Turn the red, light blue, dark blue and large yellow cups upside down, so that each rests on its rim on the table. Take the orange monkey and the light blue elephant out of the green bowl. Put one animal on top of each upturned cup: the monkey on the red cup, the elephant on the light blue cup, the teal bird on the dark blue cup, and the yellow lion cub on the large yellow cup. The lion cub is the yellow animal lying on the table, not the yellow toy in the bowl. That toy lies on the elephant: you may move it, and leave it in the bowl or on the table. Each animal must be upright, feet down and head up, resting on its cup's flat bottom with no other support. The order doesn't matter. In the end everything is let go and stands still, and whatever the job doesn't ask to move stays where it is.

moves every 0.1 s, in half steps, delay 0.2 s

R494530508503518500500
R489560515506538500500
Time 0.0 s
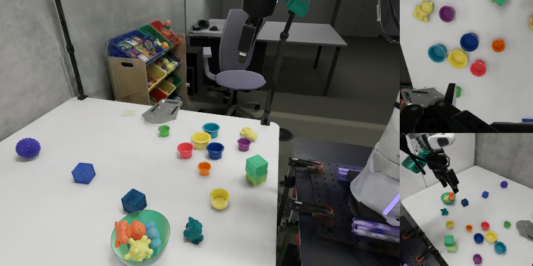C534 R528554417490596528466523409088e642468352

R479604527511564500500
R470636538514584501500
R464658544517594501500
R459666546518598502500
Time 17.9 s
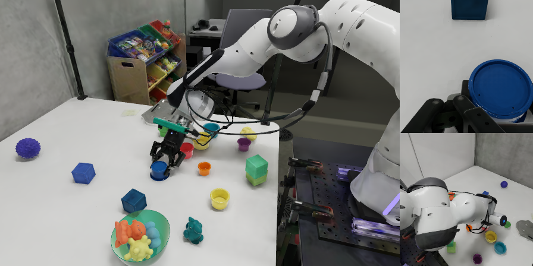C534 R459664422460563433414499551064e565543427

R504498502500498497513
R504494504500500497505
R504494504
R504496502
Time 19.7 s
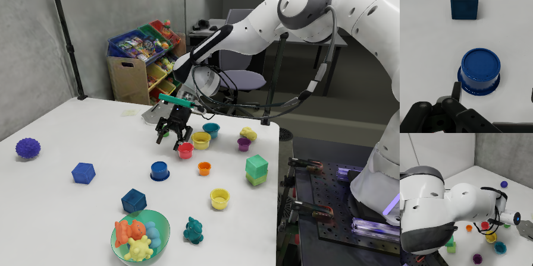C534 R469643443463569437413500550068e572529430

R595502627513500491480
R587508632514500492488
R580510636516498494500
R564518626514498495500
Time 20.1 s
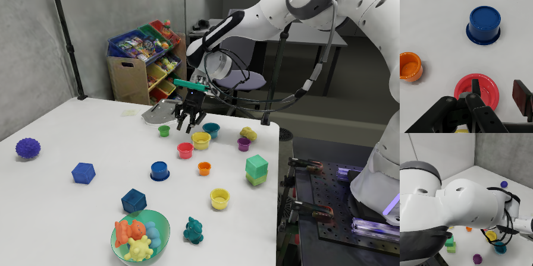C534 R483641461468575443414501551040e577524432

R554530614514496498500
R523550566508496500500
R499564525506496503500
R483558502503496506500
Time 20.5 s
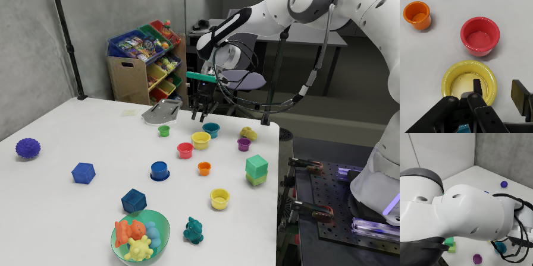C534 R496641480472582449414503551038e580525434

R480544496501496507500
R479528503502496509500
R481520509504496507500
R483516508504496507500
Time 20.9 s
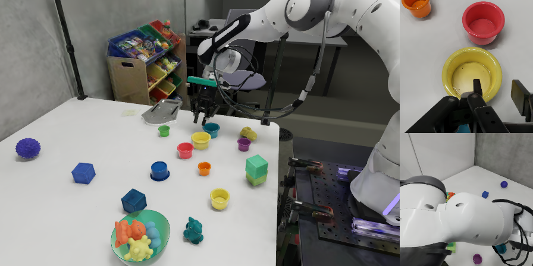C534 R497646480473582449414504551038e580530435

R484518506504496507500
R487518504501498507500
R489516502503498506500
R491508502
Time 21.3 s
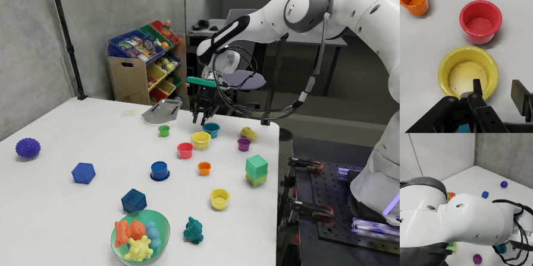C534 R496647481473582449414503550038e579531435

R493502501
R494494500
R497492500
R500494500
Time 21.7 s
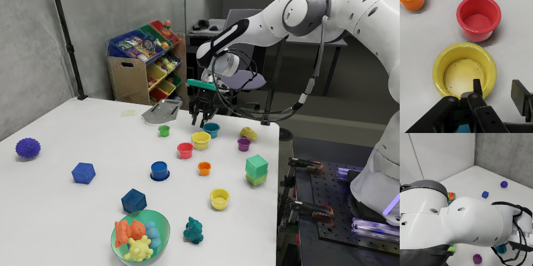C534 R495649482472582450413500549038e579533435

R501496499
R503498497
R503498497
R503498497
R503498497
R503498497
R503498497
R503498497
R503498497
R503498497
R503498497
R501496499
R500496497
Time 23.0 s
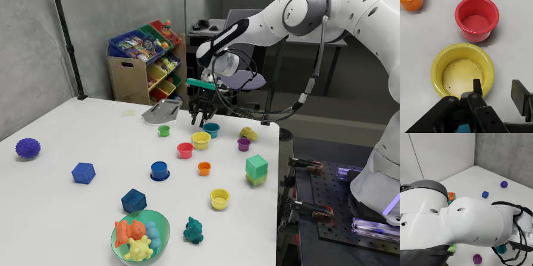C534 R495649482472582450413500549038e579533435

R500496497
R492516488
R485538478
R479556471
R473570468
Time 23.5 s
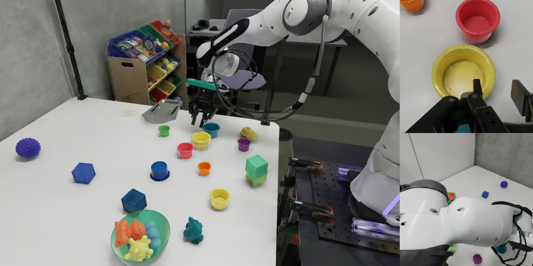C534 R495649481472582450413500549038e579533435

R474566475
R475556482
R480538494
R486524502
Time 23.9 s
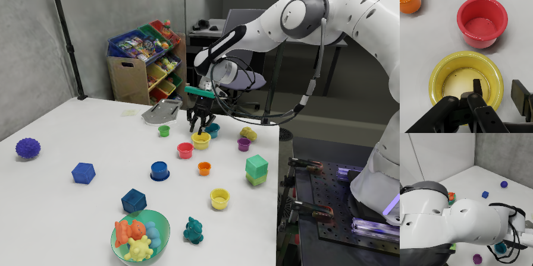C534 R493656476472582450413501549038e578535434

R488516508
R488512508
R488512508500502500462
R488512508500502500462
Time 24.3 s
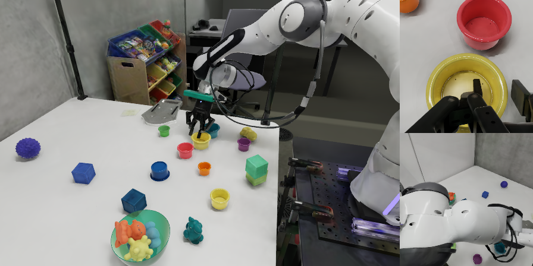C534 R492658474472582450413501549038e577537434

R488512508500502500464
R491512505500500500474
R494510503499500499483
R499506501499500499490
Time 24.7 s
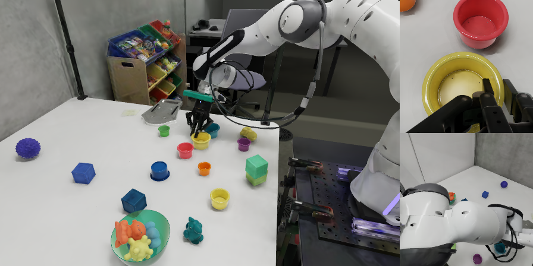C534 R491659475471582450413500550014e577538434

R501506499499500499490
R506506497499500499490
R507506496
R507506496
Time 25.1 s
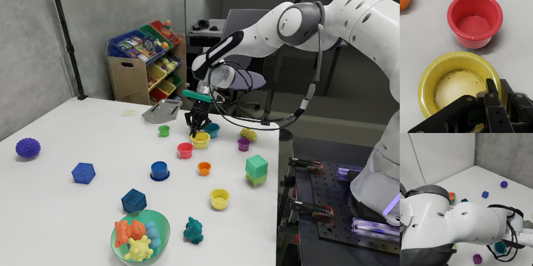C534 R490659476471582450413499550010e576538434

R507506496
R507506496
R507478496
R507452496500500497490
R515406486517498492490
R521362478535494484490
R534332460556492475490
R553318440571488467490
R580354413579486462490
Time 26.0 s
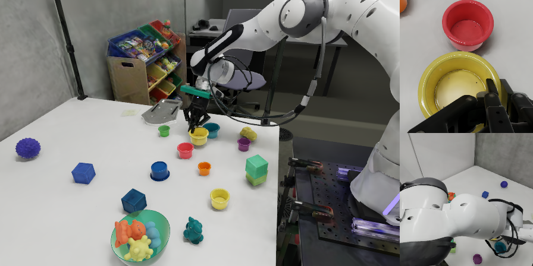C534 R487652477471586457413496550010e575530431

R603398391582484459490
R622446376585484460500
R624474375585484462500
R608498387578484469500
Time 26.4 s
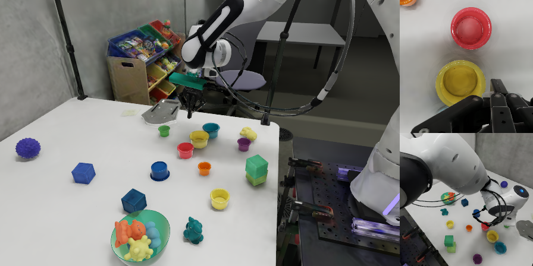C534 R489633471490599493409493541001e570502413

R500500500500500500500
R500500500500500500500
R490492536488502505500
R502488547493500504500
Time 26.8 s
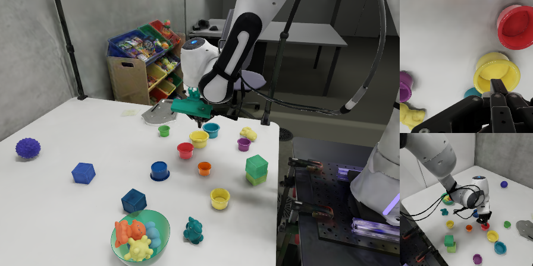C534 R498634457506596526406496534001e563492391

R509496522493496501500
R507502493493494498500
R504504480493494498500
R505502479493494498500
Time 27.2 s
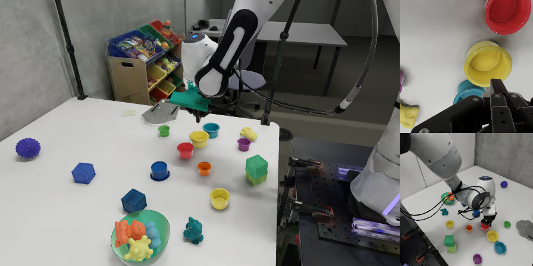C534 R497632464504597524407494537001e563493395

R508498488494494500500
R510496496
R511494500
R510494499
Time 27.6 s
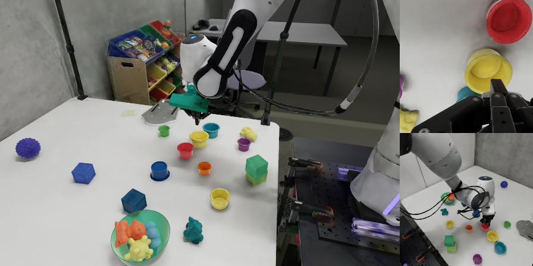C534 R496634462504597522406496535001e564493396

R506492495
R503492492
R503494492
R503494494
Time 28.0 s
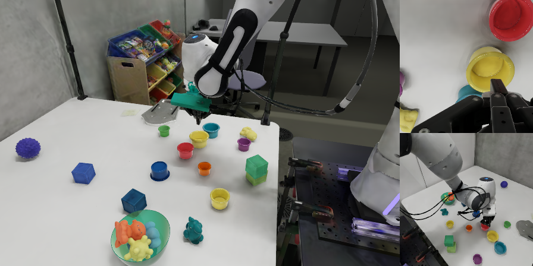C534 R497634463504598521406496534001e564493397

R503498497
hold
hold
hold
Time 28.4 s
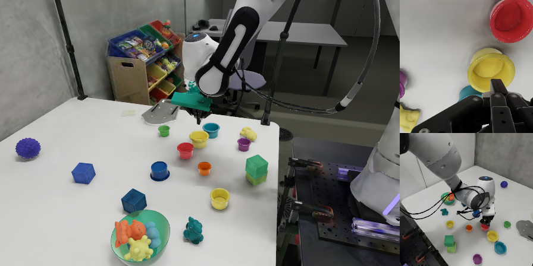C534 R498633462503598521406496534001e565492396

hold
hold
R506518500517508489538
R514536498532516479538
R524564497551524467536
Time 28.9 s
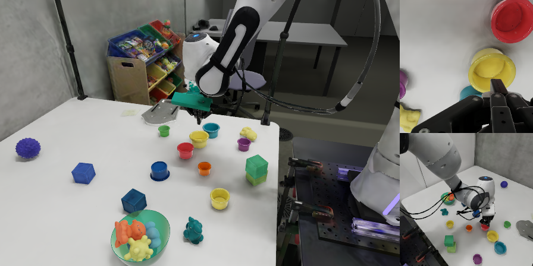C534 R498633462504598522406496535002e563493393

R527586497564528460527
R521590516554522470519
R508584541539512483510
R499556555524506491500
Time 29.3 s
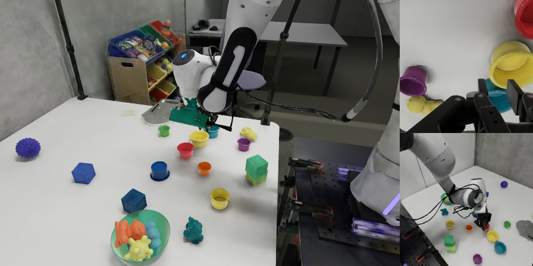C534 R504640457522590537411503545032e555497385

R498528562516502496500
R491508552513500499500
R487500536510500502500
R485502525508498500500
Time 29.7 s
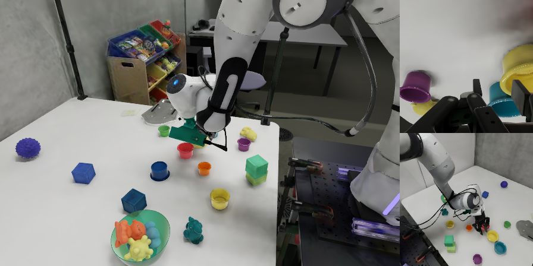C534 R506648460529585545413504549039e547507379

R488504519508498500500
R491506517506500500500
R495508513
R498506510
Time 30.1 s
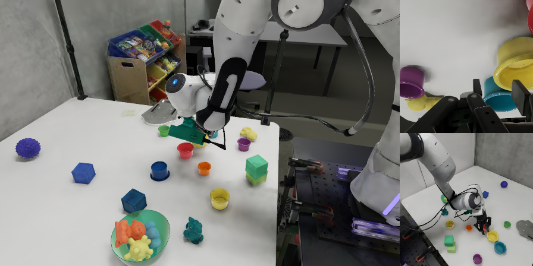C534 R504648462528583548412502548039e547508380

R498504504
hold
hold
R502498496
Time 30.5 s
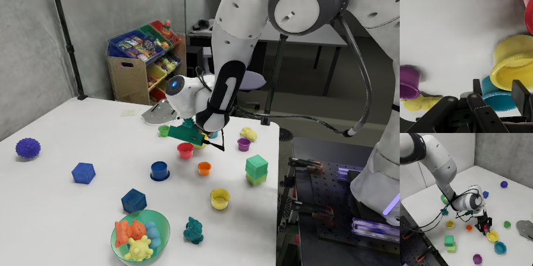C534 R504649464528583549413501549039e546509380

R502498496
R502498496
R502498496
R502498496
R502498496
R502498496
R502498496
R502498496
R502498496
R500496497
R500496497
R501496499
R507516510
R515538522503500500500
R520556533
R521570540
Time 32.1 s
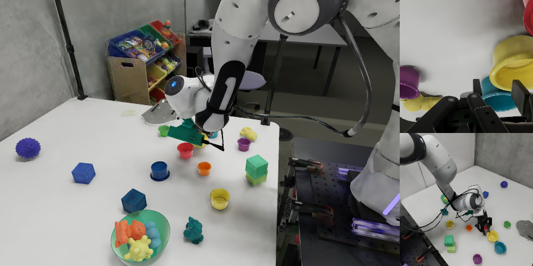C534 R504649464528583549413501549039e546510380

R510568540
R501558537504498504500
R492540529504498504500
R486528521504496504500
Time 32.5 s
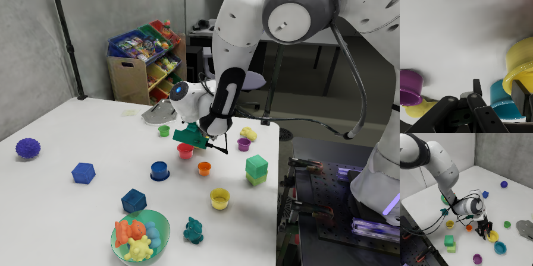C534 R509655467530582548413503550039e545513382

R485520516504496504500
R485518514504496504500
R485516514503496503462
R488516514503496503462
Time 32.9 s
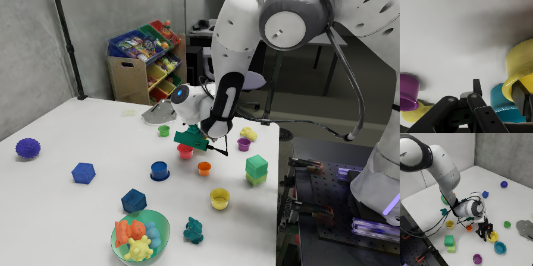C534 R509657469530582548414502550039e544516383

R491516514503498503464
R495512513503498503473
R498506510501498501482
R500502506500500500490
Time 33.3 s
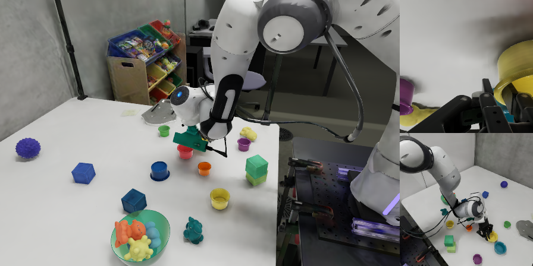C534 R508659470529582549413501549011e543518384

R500500500500500500490
R501500499500500500490
hold
hold
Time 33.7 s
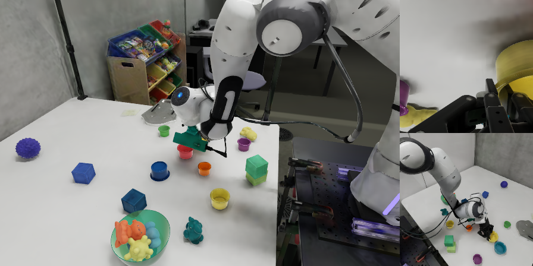C534 R508659471528582550413500549011e544518384

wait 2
R503470497
R502438496496500501490
R512388486477500513490
R522342471458500522490
R543324449434500534490
R558322433418498543490
R576360414410496550490
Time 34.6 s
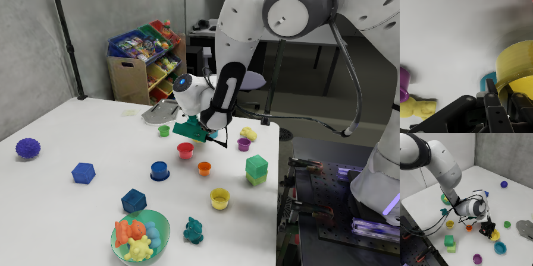C534 R507650471524587543413499550011e550509388

R590400397409492552490
R592448388409490552490
R585480386412490552490
R565534396414490552490
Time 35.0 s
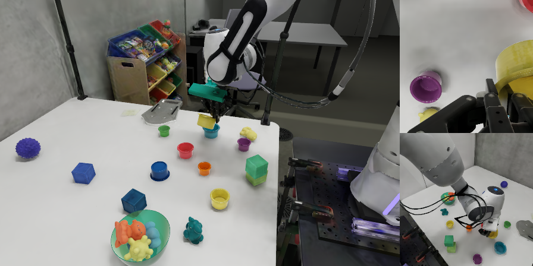C534 R519632463497600495415500553011e578488406

R547576410417492552490
R526606427429494547490
R504622445437494541490
R480608464458496531490
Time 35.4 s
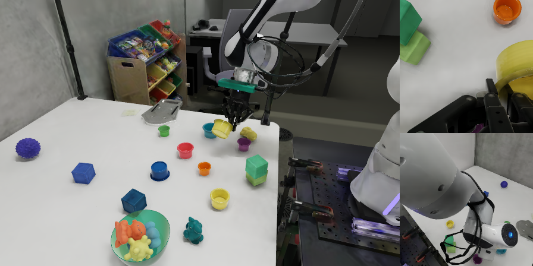C534 R531638452478589460414502551011e592490418

R466588477474496524490
R458552487485496516490
R461524490491496514490
R465498494494498511490
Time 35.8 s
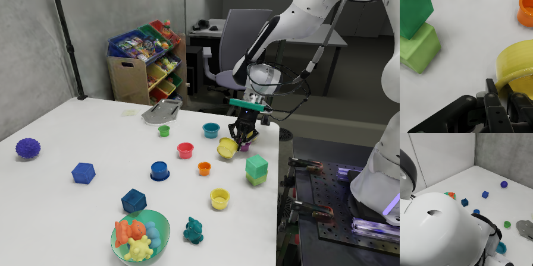C534 R535657447469576443414503550011e596507433

R475496493495498507490e486508499
R481496491495498507490
R485496489495498507490
R486496488497496506528
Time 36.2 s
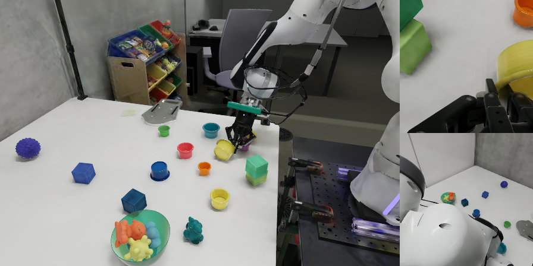C534 R532659447467575442414501550011e596511435

R486496488497496506528
R489496488496496504527
R493494493497498503519
R499492499499498501510
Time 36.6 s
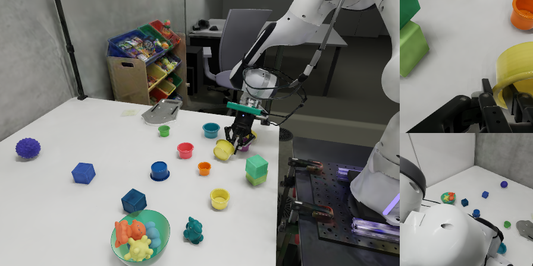C534 R531660447466573441413500550024e595512435

R501492501
R503492503
R504494502
R503494500
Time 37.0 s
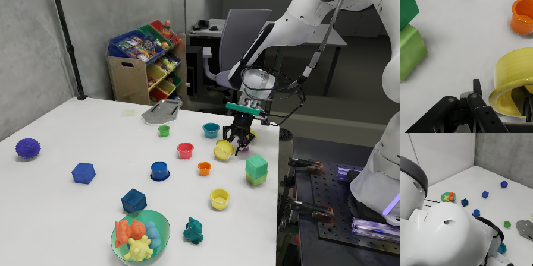C534 R530659446466573440413500549039e594512435

R501494499
R501494499
R501494499
R501494499
R512474516504500496500
R523454533509500495500
R520440536523500487540
R514432530536500477540
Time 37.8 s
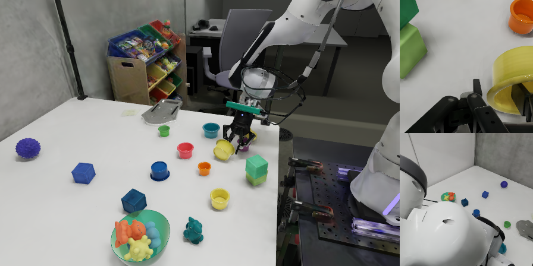C534 R530658448466573441413499549039e594511434

R493438507552500465540
R475446488565500456539
R463452472573500452530
R460454466576502452522
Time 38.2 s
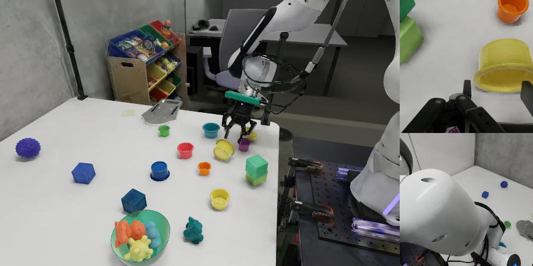C534 R530650454472584454413498549062e591501426

R467464468578502455513
R475474476574502459505
R486486485555504474500
R489502488556502475500
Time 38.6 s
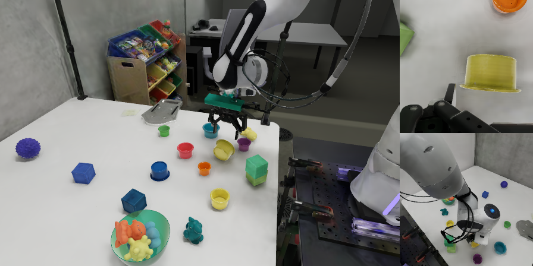C534 R522643449499600493412502548088e574489403

R496516496555502474500
R497518503550502478500
R486536494558500474500
R481550491565498470500
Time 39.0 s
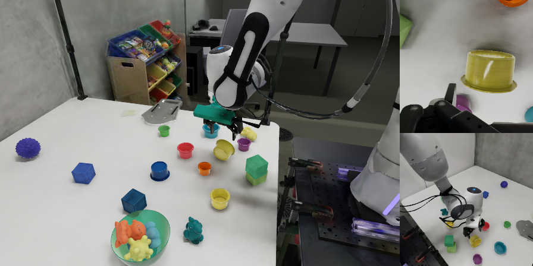C534 R521641447511598514413503549088e564488386

R482562492574496465500
R478568493579496459500
R474564505574494462500
R474558516568492467500
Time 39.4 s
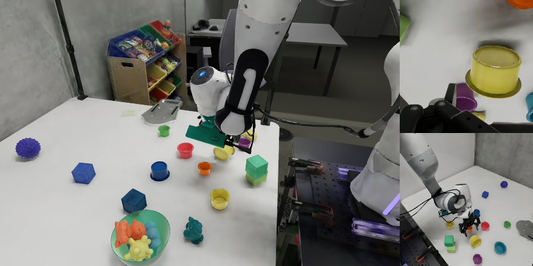C534 R520644442526588540414502551088e552498362

R479544530548492478500
R487530539529494487500
R493520539516496494500
R496512534509498498500
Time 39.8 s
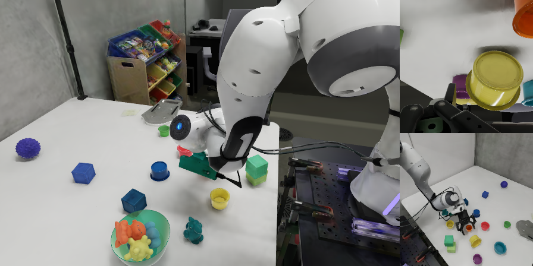C534 R518650438537569563413501550088e545517339

R496510522
R498514513
R500518508
R501518504
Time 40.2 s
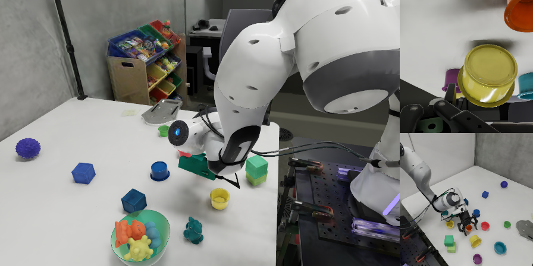C534 R517650442537565566413500549088e544522338

R501516499
R500512497
R499504496
hold
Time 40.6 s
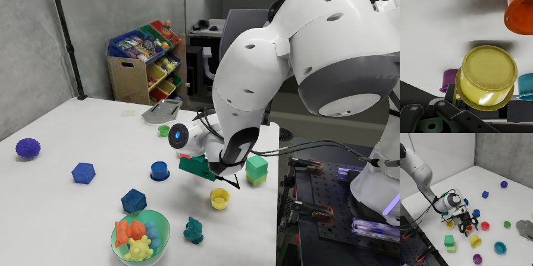C534 R517652443538564567413500549088e543523339

hold
hold
hold
hold
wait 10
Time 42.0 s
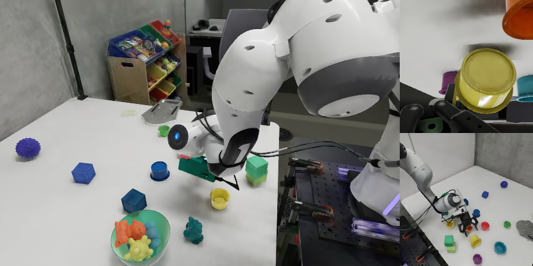C534 R517652443537564567413500549088e543524339

hold
hold
hold
hold
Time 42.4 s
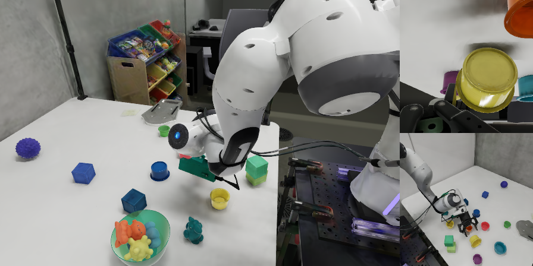C534 R517652443538564567413500549088e543523340

hold
R509512513499502499500
R517524525
R528536537499506499500
R532546547499506499500
R529550546
R522550545501502499500
R513544534
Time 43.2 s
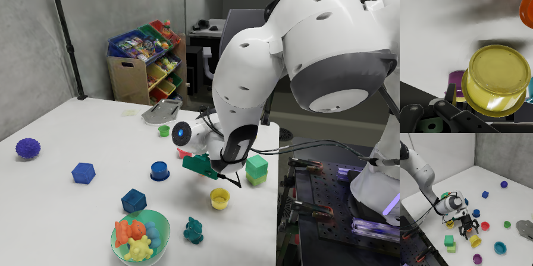C534 R522654447540565565415501553088e542524343

R503540527
R494532517
R491526511
R488522508500498500460
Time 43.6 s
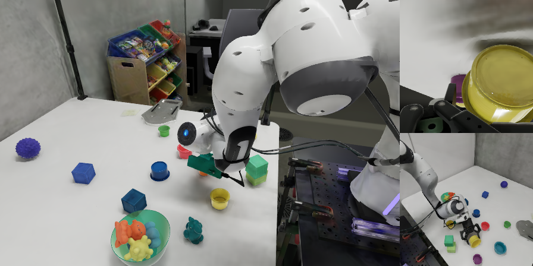C534 R526658451542565564416501554088e540527346

R490520507500498500460
R491520508500498500460
R494520508500498500460
R494520508500498500460
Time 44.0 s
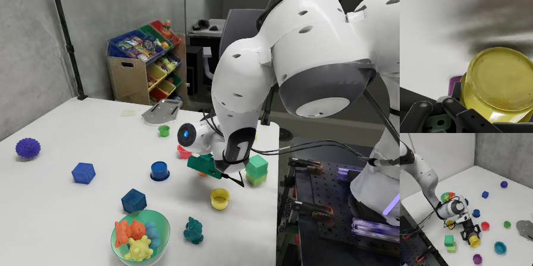C534 R525659451541565564415501553074e540528346

R495520507500498500460
R496520504500500500460
R497520503
R497520503
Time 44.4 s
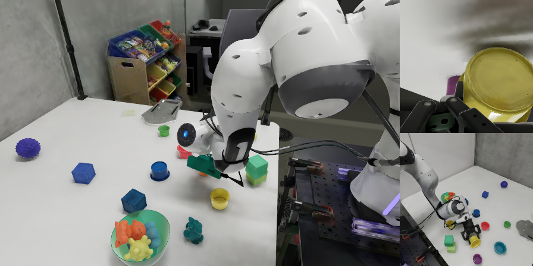C534 R525659452541564564415501553072e540528346

R497520503
R497520503
R497492503
R499462501497500503490
R497420500480500511490
R496378498464500520490
R502350490441500533490
R508336479420502544490
